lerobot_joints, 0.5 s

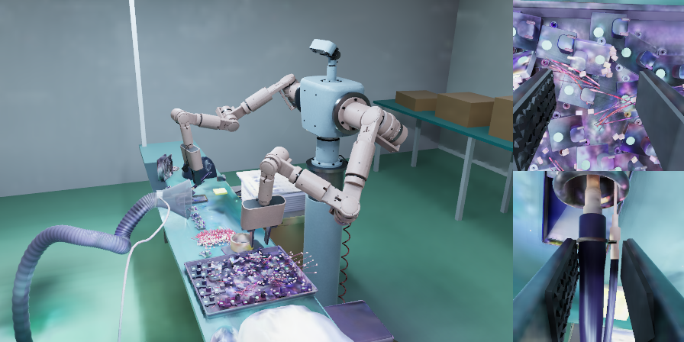R joints -34 78 70 -53 24 115 -2, 517 -337 92, -16 -3 -99, 18 -98 0, 25. L joints -124 -63 127 -104 -56 102 42, 445 339 102, 0 -28 -96, -100 0 0, 48. Camera 938 1679 891, -32 -88 -34, -94 34 0
{"right_j1.pos": -33.6, "right_j2.pos": 78.1, "right_j3.pos": 69.9, "right_j4.pos": -53.0, "right_j5.pos": 23.8, "right_j6.pos": 114.9, "right_j7.pos": -1.9, "right_grip.pos": 30, "left_j1.pos": -124.0, "left_j2.pos": -63.5, "left_j3.pos": 127.1, "left_j4.pos": -104.3, "left_j5.pos": -55.6, "left_j6.pos": 102.0, "left_j7.pos": 42.4, "left_grip.pos": 59}

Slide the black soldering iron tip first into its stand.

{"right_j1.pos": -32.9, "right_j2.pos": 78.8, "right_j3.pos": 69.9, "right_j4.pos": -50.4, "right_j5.pos": 23.1, "right_j6.pos": 113.2, "right_j7.pos": -2.7, "right_grip.pos": 0, "left_j1.pos": -124.0, "left_j2.pos": -63.5, "left_j3.pos": 127.1, "left_j4.pos": -104.3, "left_j5.pos": -55.6, "left_j6.pos": 102.0, "left_j7.pos": 42.4, "left_grip.pos": 58}
